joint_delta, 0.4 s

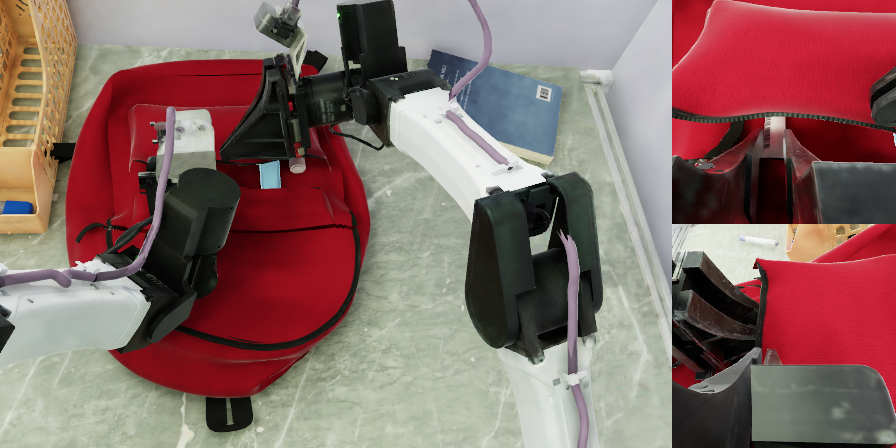R joints 18 144 121 -17 -78 -16, 471 23 136, -15 98 -14, 91 8 -40, 4. L joints -40 117 61 32 -43 -16, 456 77 74, 94 12 -31, 12 -99 0, 14. Camera 5 -4 760, 50 -12 -86, -5 -99 12

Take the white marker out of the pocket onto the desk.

R500500500500500500496 L498498495509497502491
